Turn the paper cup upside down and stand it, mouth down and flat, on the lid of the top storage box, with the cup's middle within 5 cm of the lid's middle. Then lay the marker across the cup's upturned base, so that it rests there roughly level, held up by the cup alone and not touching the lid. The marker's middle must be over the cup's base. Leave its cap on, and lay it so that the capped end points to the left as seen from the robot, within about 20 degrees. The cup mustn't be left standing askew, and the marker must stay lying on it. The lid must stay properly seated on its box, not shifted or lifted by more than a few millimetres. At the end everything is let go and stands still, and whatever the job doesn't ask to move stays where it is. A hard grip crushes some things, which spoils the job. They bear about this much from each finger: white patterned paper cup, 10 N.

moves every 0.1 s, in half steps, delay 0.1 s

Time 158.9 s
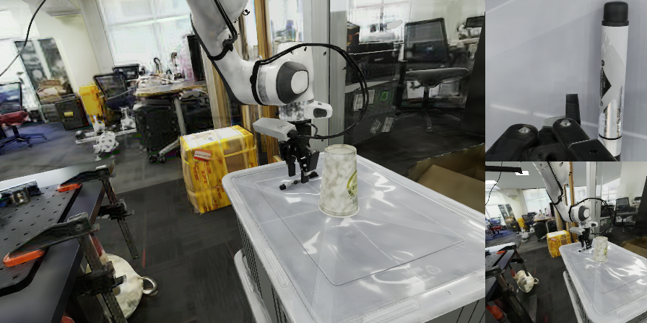C522 R529588417499600500450500587051e459455351

R509514504
R504506506
R502500505
R499496502
R498494499
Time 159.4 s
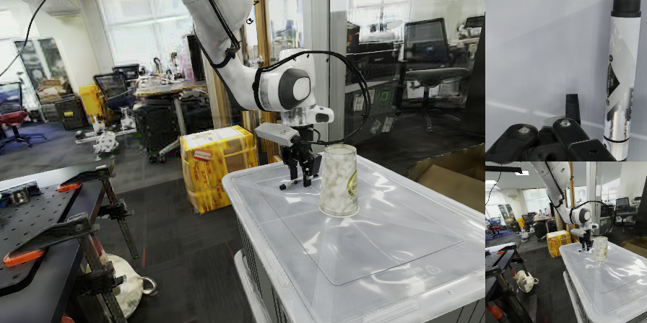C522 R530591418500600500449500586051e459458352

R497494497
R496496494
R496496494
R496496494
R496496494
R496496494
R498496495
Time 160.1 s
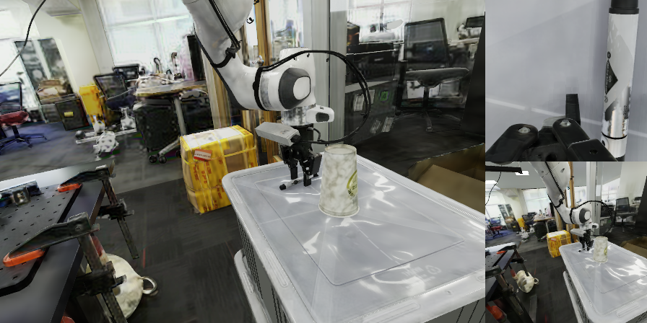C522 R530591418500600500449500586051e459458352

R497496497
R497496497
R496496499
R496496499
R496498499
R496498499
R496498499
R496500499
hold
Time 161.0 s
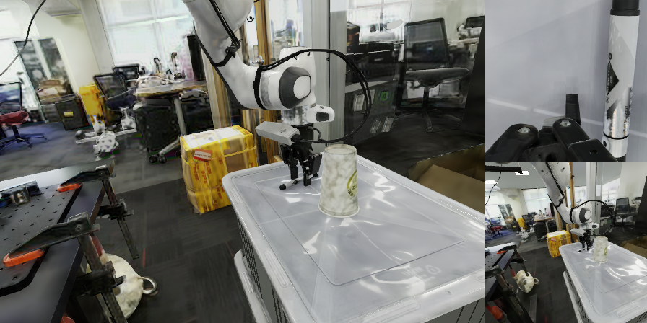C522 R530591418499600500449500586051e459458351

R499500497500500500460
R501500498500500500460
R501500498501500498460
R502500501501500498467
R502500501501500498476
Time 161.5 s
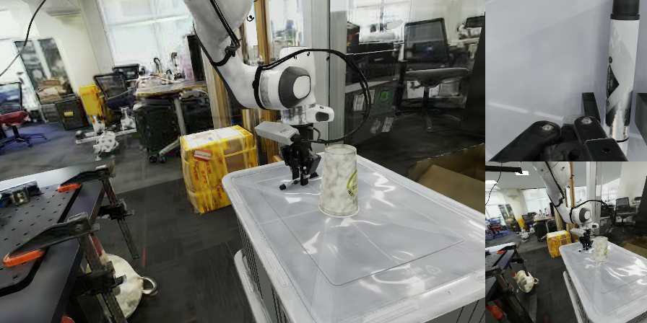C522 R530591418499600500448500586027e459458351

R501500503501502498485
R503502503501502498492
R503502503501502498492
R504502501501502498492
hold
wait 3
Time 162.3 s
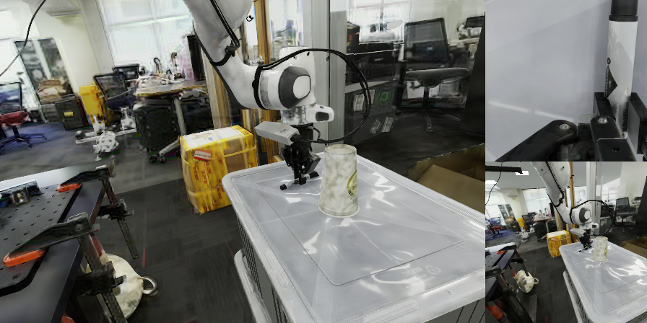C522 R530590418499600500449500586016e459457351

R499480502500496500490
R499458502498492499490
R499430502498482499490
R497408501499472502490
R493396497499458504490
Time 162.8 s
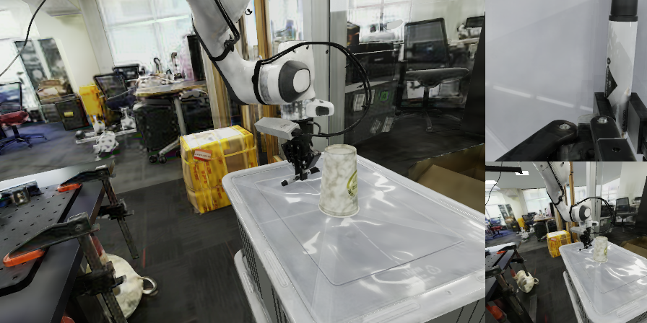C522 R531587418501600500447501585016e459455351

R488392491498450506490
R487396484498444506490
R487398480498442506490
R490404472496440505490
R493406465496440505490
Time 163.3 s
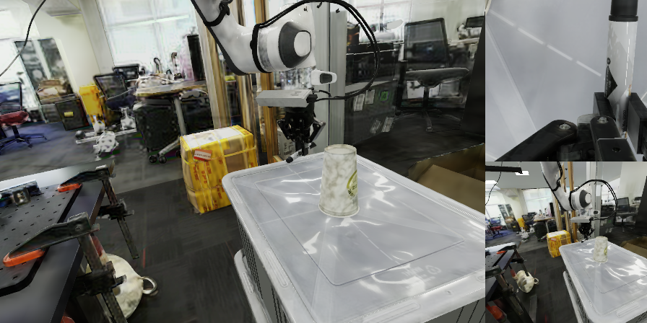C522 R532568419502600501424501565016e458442346

R497410458496440505490
R501410453498440506490
R506416447498440506490e485444457
R510420444499440504490e484448459
R509434439498440506490
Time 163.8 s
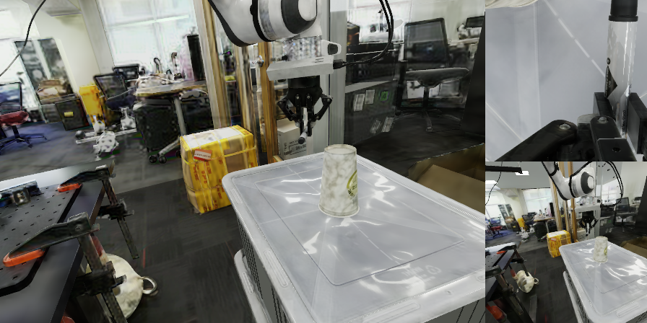C522 R535553411502600500406502535016e457433338

R508446436500442506490
R512464432501442509490
R517478425501442507490
R511486446501458507490
R511490451501460507490
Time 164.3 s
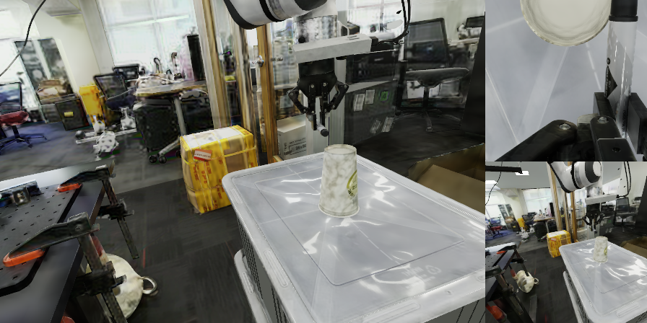C522 R539546398502600499400502502016e455428331

R512490460502462505490
R515490463500462504490
R513490473500470504490
R512492477502474505490
R512492481502476505490
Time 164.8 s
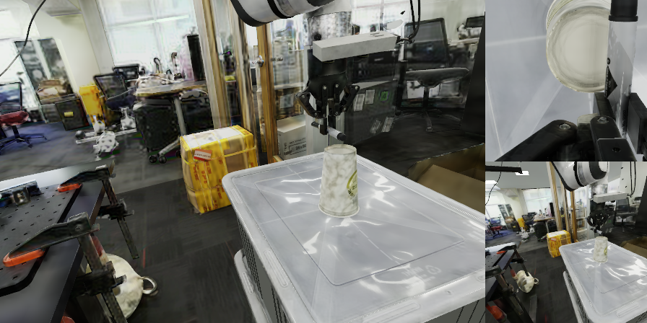C522 R541546389502600499402501482016e455428326

R512494481503478503490
R513494484503480503490
R512494486505482504490
R509496493505486504490
R509496493505486504490
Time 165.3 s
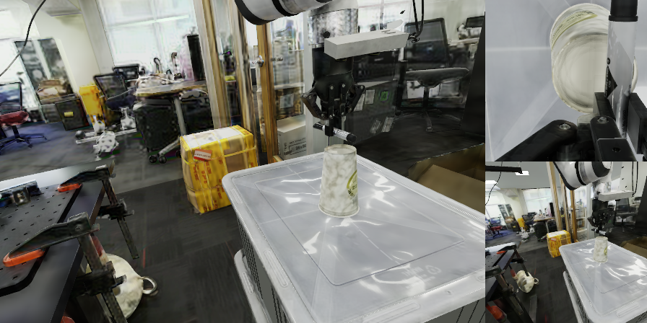C522 R543546385502600498404501473016e454428324

R509498493504486506490
R509498495504486506490
R507498499505488504490
R507496503505492504490
R509496506505494504490
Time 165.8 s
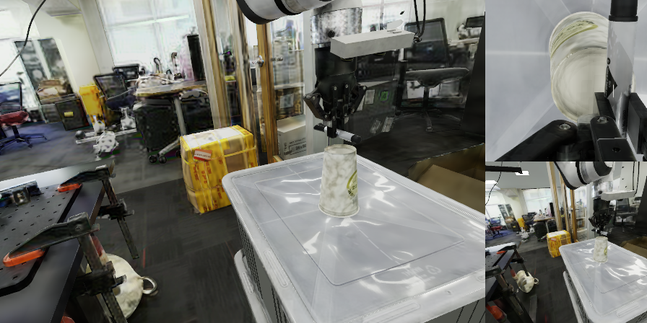C522 R543546383502600498405501468016e454428322

R508496507505494504490
R508496507505494504490
R509498506503496503490
R510498502
R510500502
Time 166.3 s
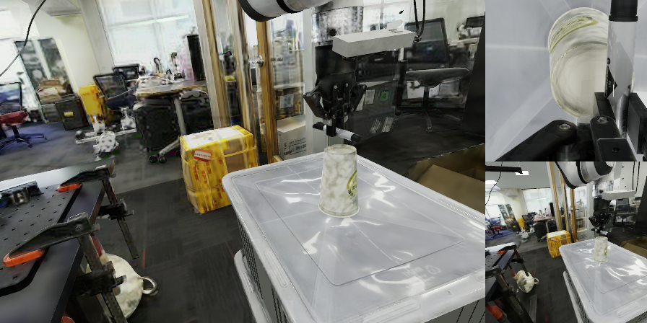C522 R543546383500600499406500466016e455429321

R507502503
R503502503
hold
hold
hold
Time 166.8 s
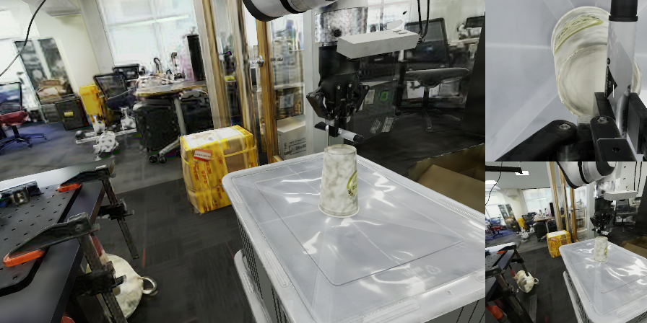C522 R544546383500600500406500466016e455430321

hold
R504510500
R509520499
R510524497
R510530497
R510530497
R512528498
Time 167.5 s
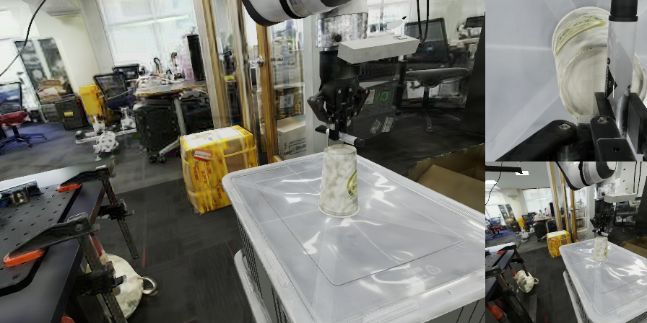C522 R545549383499600500406499465016e456432322

R512526498
R512522498
R509520499
R509518499
R508514501
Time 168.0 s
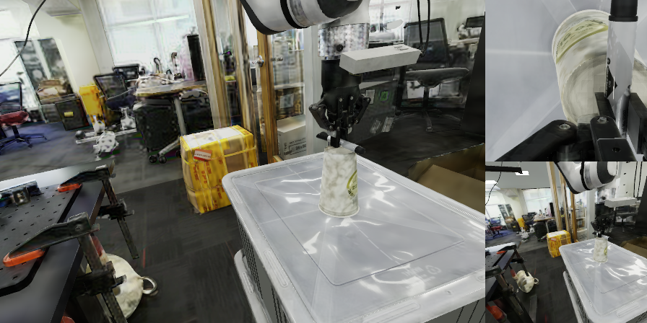C522 R545552383499600500406499466016e457435322

R508510501
R508506501
R507506499
R507504499
R507504499
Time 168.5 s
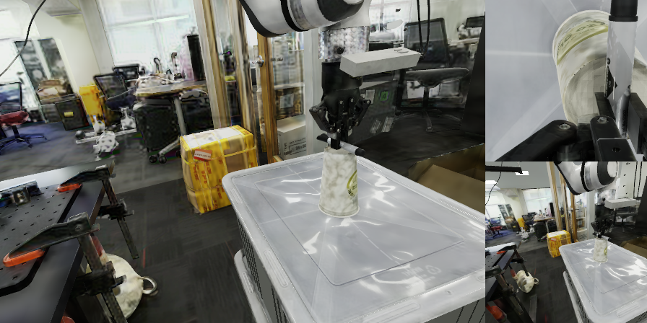C522 R545553383499600499406498466016e457436323

R506502502
R504502501
hold
hold
R500500500500500500515
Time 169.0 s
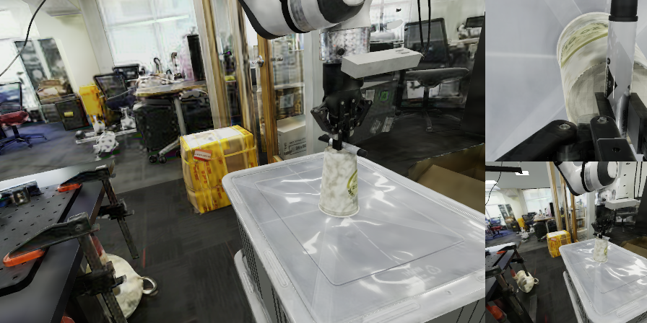C522 R546554383500600500406500466016e457436323

R498500499500500500515
R498500499500500500515
R496500500500500500507
R494500498
R494500498
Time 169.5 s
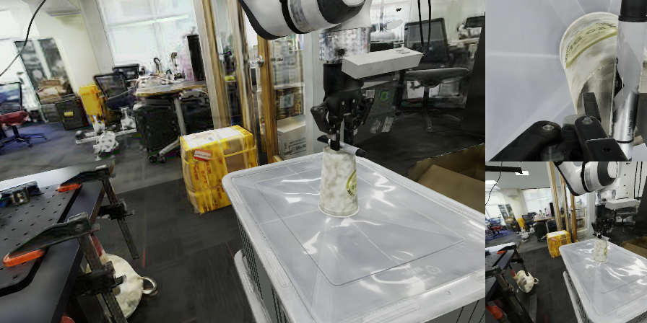C522 R547554383501600500406500466031e457436323

R494500498
R494500498
R494500498
R494500498
R494500498
R494484498
R494468498
R497436492499500502519
R498406488501500503519
R499384482501500503540
